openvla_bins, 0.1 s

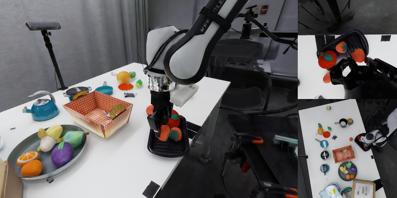R 46 116 576, 4 91 41, -56 36 -75, 44. Camera 459, -2 -87 -49

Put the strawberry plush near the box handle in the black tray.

129 132 130 128 127 128 10
